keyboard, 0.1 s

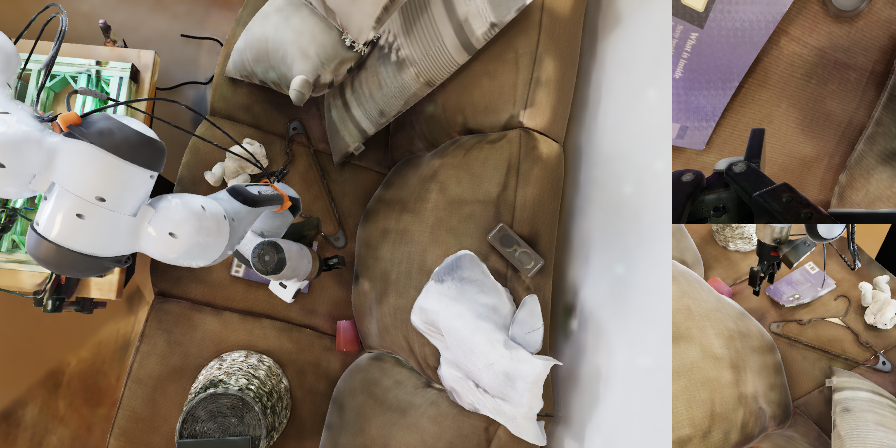R -32 1155 59, 30 95 0, 94 -29 20, 78. Camera 1406, 0 99 15, 100 0 0

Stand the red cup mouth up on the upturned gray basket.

> a1 s7 x1
